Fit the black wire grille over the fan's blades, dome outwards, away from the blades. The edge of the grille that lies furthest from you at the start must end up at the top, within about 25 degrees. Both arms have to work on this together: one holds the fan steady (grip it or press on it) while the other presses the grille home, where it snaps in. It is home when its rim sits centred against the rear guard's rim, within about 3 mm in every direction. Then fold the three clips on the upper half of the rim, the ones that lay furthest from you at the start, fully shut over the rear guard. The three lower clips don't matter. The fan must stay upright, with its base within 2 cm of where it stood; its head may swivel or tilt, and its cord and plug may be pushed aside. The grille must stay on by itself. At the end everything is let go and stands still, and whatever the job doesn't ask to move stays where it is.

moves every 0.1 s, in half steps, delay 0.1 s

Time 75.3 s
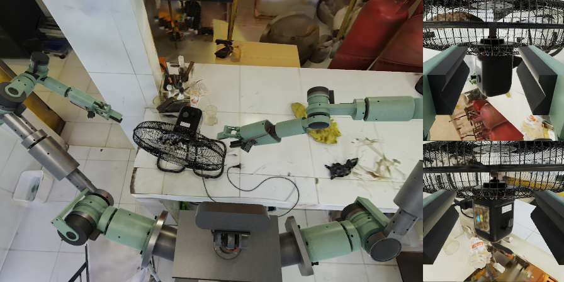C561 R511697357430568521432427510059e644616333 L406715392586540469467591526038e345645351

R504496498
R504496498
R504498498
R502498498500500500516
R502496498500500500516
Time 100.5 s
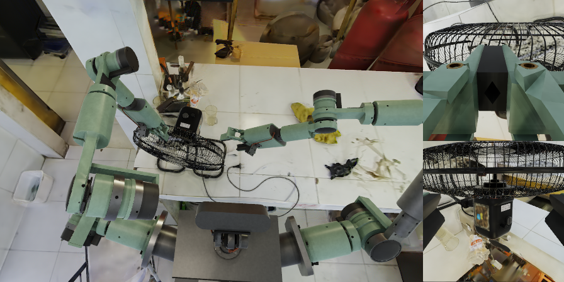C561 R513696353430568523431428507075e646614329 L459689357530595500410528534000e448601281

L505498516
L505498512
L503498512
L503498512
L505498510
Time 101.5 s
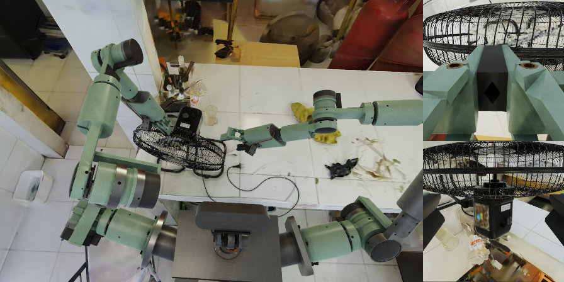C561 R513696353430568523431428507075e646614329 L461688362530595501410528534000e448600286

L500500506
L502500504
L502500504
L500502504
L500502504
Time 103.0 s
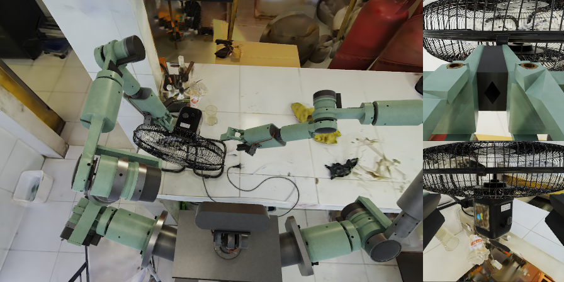C561 R513696353430568523431428507075e646614329 L462689365530595501410528534000e449600289

hold
L500504500
L500506500
L500506498
L500506498
L500504498
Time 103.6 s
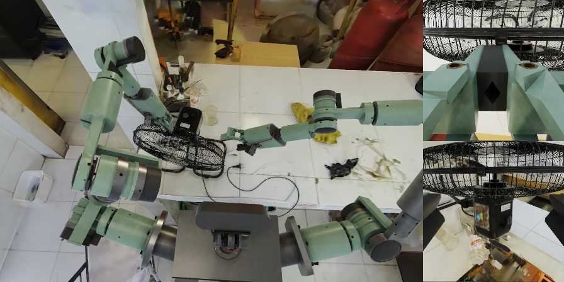C561 R513696353430568523431428507075e646614329 L462690365530595501410528533000e449600289

L500504500
L502504500
L502504500
L500504500
L500506498
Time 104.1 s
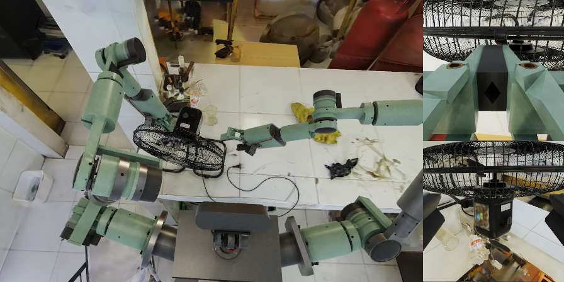C561 R513696353430568523431428507075e646614329 L462691366530595501410528533000e449601289

L500504500
L500504500
L500506500
L500504500
hold
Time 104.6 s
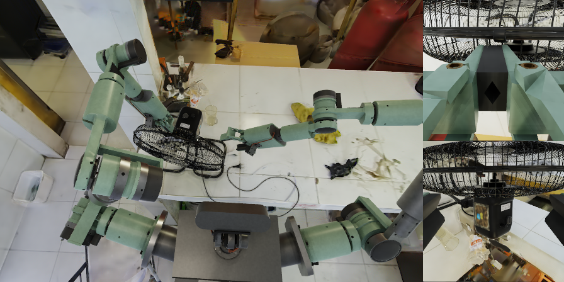C561 R513696353430568523431428507075e646614329 L462692366531595501410529533000e449601289

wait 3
L502492504
L503482508
L500476504500500500514
L498474500500500500506
L498472498500500500505
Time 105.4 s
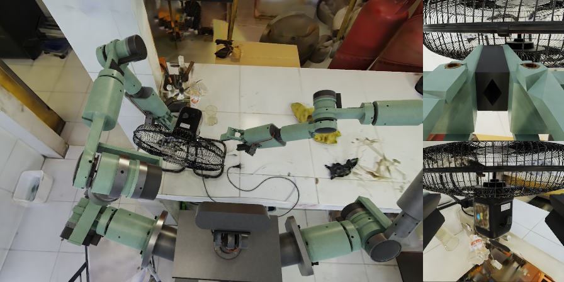C561 R513696353430568523431428507075e646614329 L462689366530595500410528534003e449600290

L498478498
L498478496500500500517
L498474496500500500519
L498484498500500500515e512506497
L498484498500498500522e514508497
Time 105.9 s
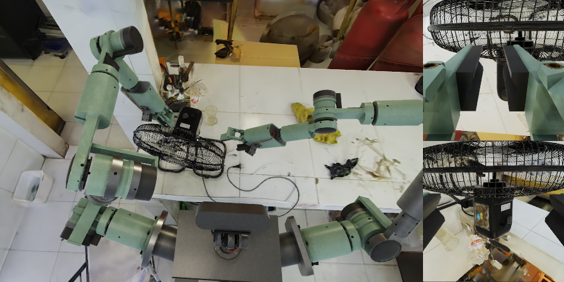C561 R513696353430568523431428507075e646614329 L461682365530595500410528534019e447600289

L498478496500498500520
L498474496500500500533
L498474496500500500522
L498474494500500500533
L498474494502500500523e512506497
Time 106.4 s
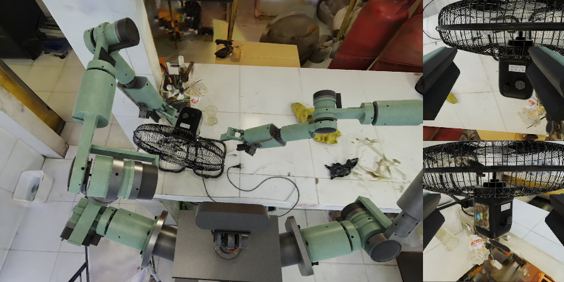C561 R513696353430568523431428507075e646614329 L461676364530595500410528534060e447600288

L498484498502500500515e516508499
L500496502500500500505
hold
hold
hold
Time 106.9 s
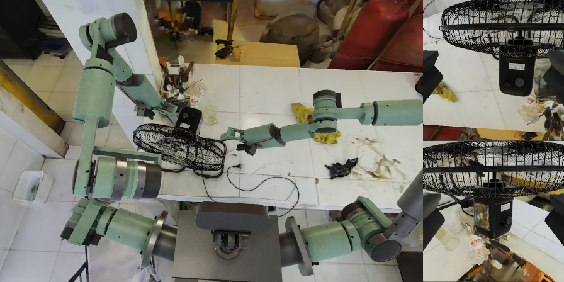C561 R513696353430568523431428507075e646614329 L461673363530595501410528534074e448600288

hold
L498500500e494498502
L490498505498502496500e479490513
L481498509494504492500e456482531
L469500514489506489500e433474544
L459502521487508485500e410472558
L452504525487508483500e390476567
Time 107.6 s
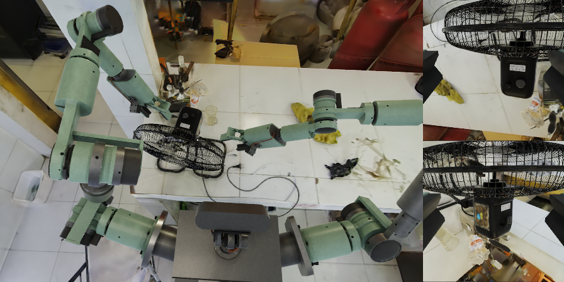C561 R513696353430568523431428507075e646614329 L456673366536593494414536535074e437597295

L444510530487510479500e377484576
L436518534486510477500e363496583
L430528539488508475500e351512586
L428536539488508471500e343528586
L428544539488508471500e339548584
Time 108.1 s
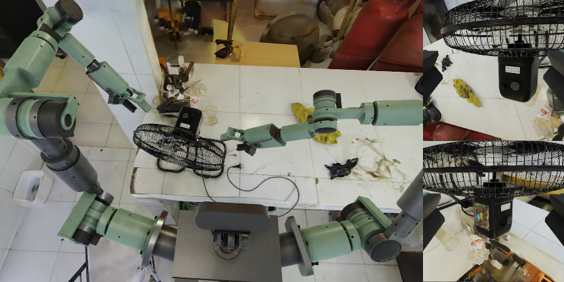C561 R513696353430568523431428507075e646614329 L440677374554582480427557537074e402596316

L426554537490506471500e341566576
L428562535492502470500e348580566
L432568532494500470500e361590555
L438572528496498472500e373598544
L445572522496496476500e388600531
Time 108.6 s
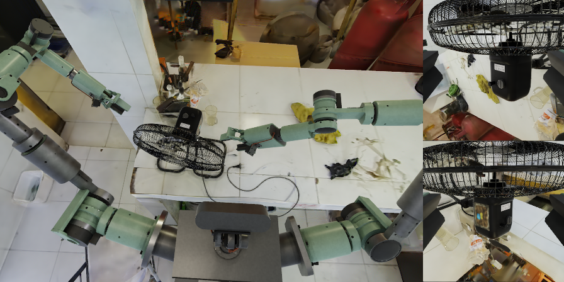C561 R513696353430568523431428507075e646614329 L421693384572563472446577535074e363614334

L453566515497496478500e405596522
L461560511497496480500e423588515
L468552508497496484500e438578508
L478538505499496490500e458556503
L488524503500498494500e476534500
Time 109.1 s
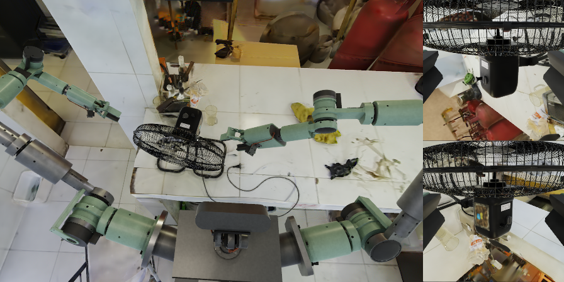C561 R513696353430568523431428507075e646614329 L410708387583549473460586531074e342636339

L496510502e490514503
hold
hold
hold
hold
R494510502500498502486 L506504498500500500486
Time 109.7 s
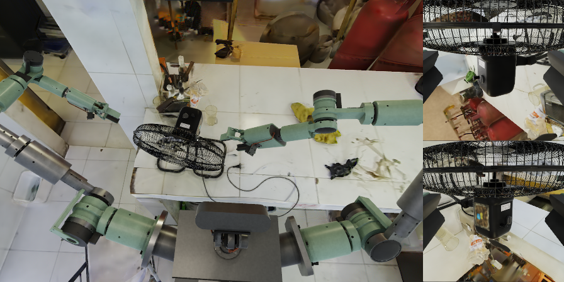C561 R513696353430568523431428507075e646614329 L409711388584547474461587531074e339640339

R488520505500498504486 L514510495500500500486
R492518505500500504489 L512508495500500500489
R492518503502498502486 L510508495500500500485e520480507
R488522505502498504488 L514510493500500500488e525476508
R492518503500500504490 L510508495500500500490
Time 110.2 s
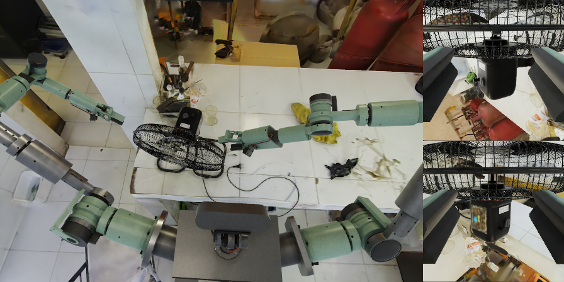C561 R511699354428565522434425505050e644614330 L412713387584547474461587532050e341638340

R492516503500498502487 L510508497500500500485
R490516503500498502488 L512508495500500500488
R492518503500498502491 L512508495500500500490
R492516503502498502487 L510508495500500500486e512488505
R492516503500500502487e478488495 L508506495500500500487e514488505
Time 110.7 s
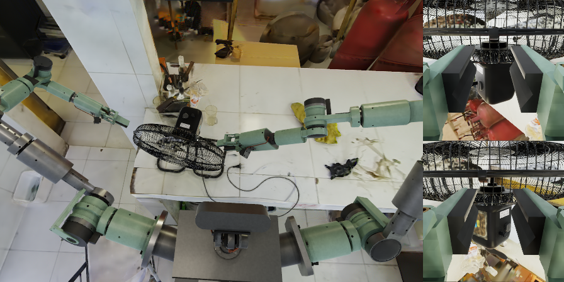C561 R509704355426563521436423504027e640614332 L415715385584547474461587531026e342637340

R492514503500498502490 L508508497498498500490
R494512502 L508506497
R496508502 L506504498
R496508500500500502487e483488491 L504504498500500500488
R496508500500500504487e481486489 L504504498502500500488
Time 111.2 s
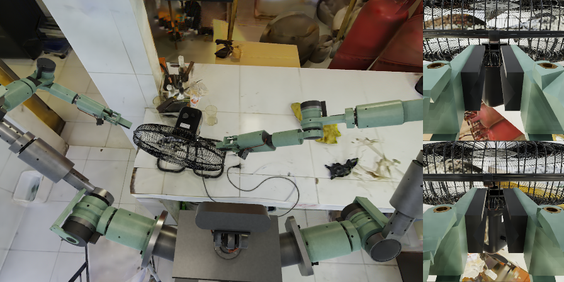C561 R507707355425562521437423503010e636613332 L416716384585547474461587531010e344636341

R496508502502500502494 L506504498502500500493
R496508502 L506504498
R496506500e490498501 L504504500
R496506500e492500503 L504502498
R496506500500498502500 L504502498
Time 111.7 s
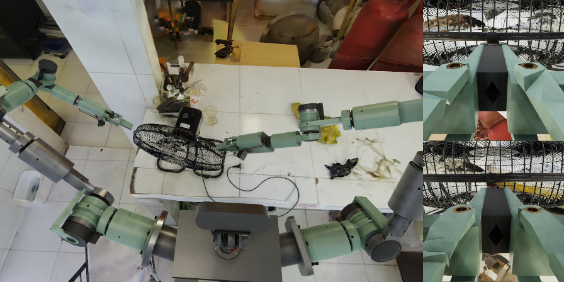C561 R506709355424561521438422503000e631610330 L418717384584547474461587531000e344636341

R496506500 L504502500
R500504502
R498502500 L502502500
R496502502e486492493 L504502500
R496502502 L504502500
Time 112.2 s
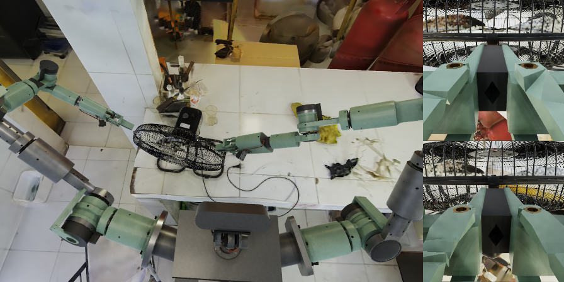C561 R505710356423561521438421502000e630610330 L418718384585547474461587531000e344635341

hold
R498502500 L502502500
R496502502 L504502498
R496502502 L504502498
L504502500
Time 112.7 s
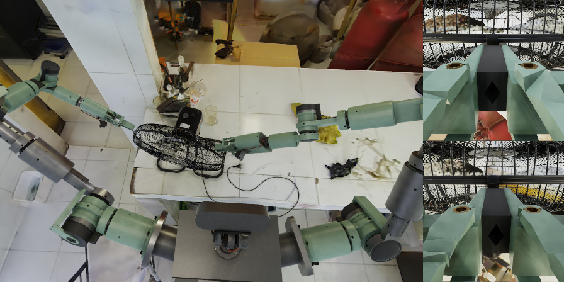C561 R505711356423561521438421502000e628609329 L419718383585547474461587531000e344635341

R498502500 L504502500
R498504502 L504502500
R496504502 L504502500
hold
hold
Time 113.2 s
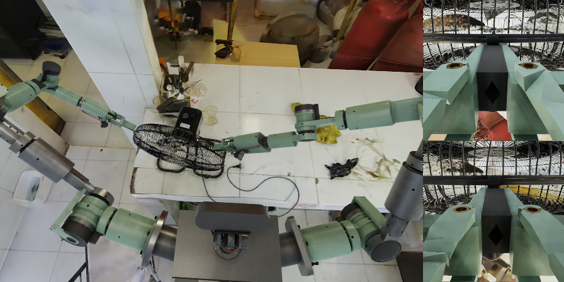C561 R504712356423561521438421502000e626608329 L420719383585547474461587531000e344635341

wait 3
L502500500
R498500500 L502502500
R498502500 L502502500
L504500500
L502500500
hold
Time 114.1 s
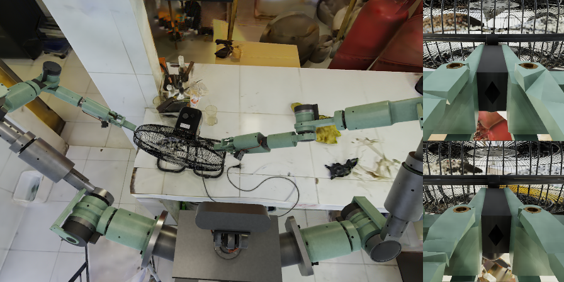C561 R504712357423561521438421502000e625608329 L420719383584547474461587531000e344635341

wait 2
R502498502 L500500502
R504496504 L500498504
R508494505 L497494508
R512490505 L493492512
R516486499500500500514 L485490511498500500514
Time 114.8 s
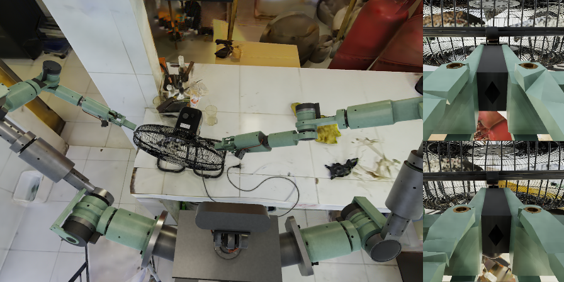C561 R505711357423561521438421503000e629610331 L420718384584547474461587532000e344636342

R518484495500500500506 L479488509498500502506
R520484493500500500506 L478488507500500502506
R518486493 L482490505
R514488495500500502517 L482490505500500500516
R514490493500500500518 L482490505500500500517
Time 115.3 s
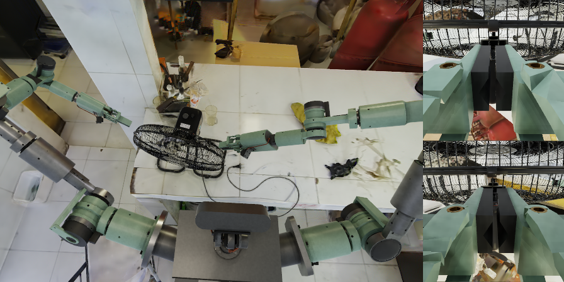C561 R510707356423561521439421502008e640614332 L415715387584547474461587531007e344636342

R514490493500500500513 L484492503500500500513
R512490495500500500521 L486494503500500500522
R512490495500500500519 L486494503500500500520
R510492495500500500514 L486494503500500500515e508494503
R508494495 L490494503e508494503
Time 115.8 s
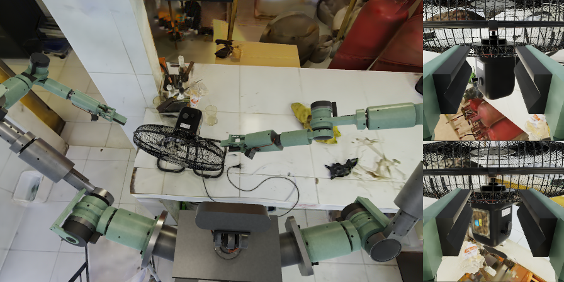C561 R513705355423561521438421502038e645615331 L411713387584547474461587532036e344636342

R508494495500500500519 L492496501498498500520
R508494495500500500519 L490496501498498500520
R506494498500500500514 L490496503500500500515
R506494498 L492496503
R506496498 L494496500
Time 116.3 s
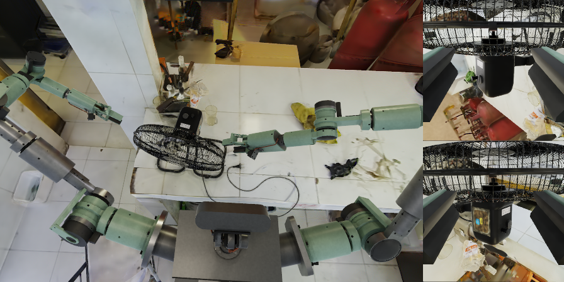C561 R515703354423561521438421503057e648616330 L409712388584547474461587531056e344636342

R506496496 L494498500
R504498496 L496498502
R502498498500500500519 L496498502500500500520
R504496498500500500519 L494498500500500500520
R504496498500500500514 L494498500500500500515e508494503
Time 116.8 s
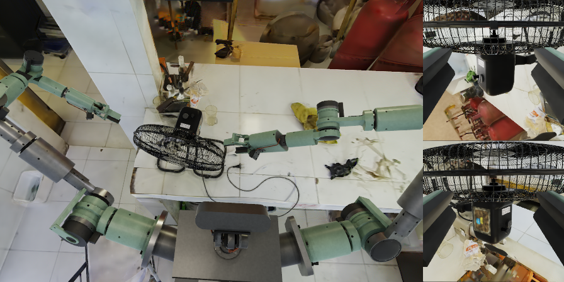C561 R516702353423561521438421503072e650617329 L408711388584547474461587532070e344636342

R504498500 L496498500500500500505e508494505
R504498500 L496498500
R502498498 L496498500
R502498498 L496498502
R504498498 L496498502
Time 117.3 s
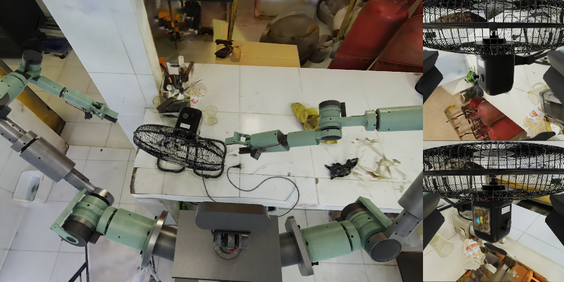C561 R517702353423561521438421503075e651617329 L407711388584547474461587531074e345636342

R504496498 L494498500
R504496498 L494498500
R504498498 L496498502
hold
hold
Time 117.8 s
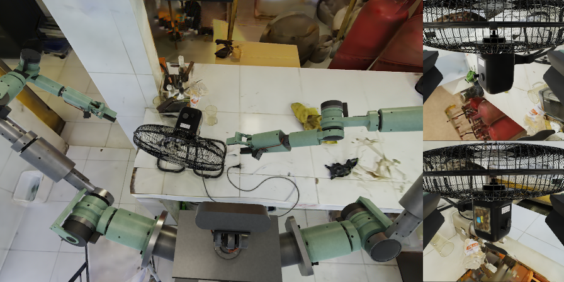C561 R518701352423561521438421503075e653617328 L406710389584547474461587532074e345636342

hold
hold
hold
hold
hold
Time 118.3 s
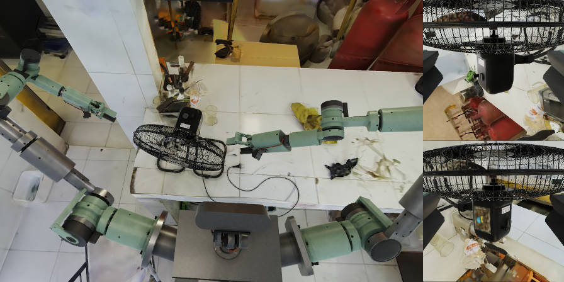C561 R518701352423561521438421503075e653617328 L405710389584547474461587532074e345636342

hold
hold
hold
hold
hold
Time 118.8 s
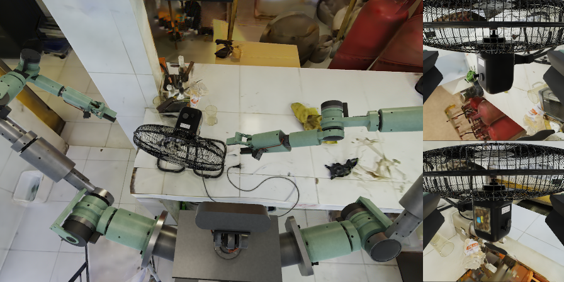C561 R518701352423561521438421503075e653617328 L405710389584547474461587532074e345636342

hold
hold
hold
hold
hold
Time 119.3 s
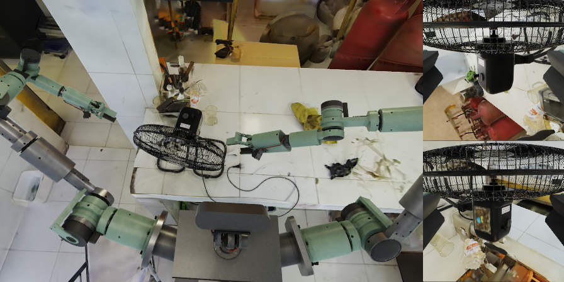C561 R518701352423561521438421503075e653617328 L405710389584547474461587532074e345636342

done
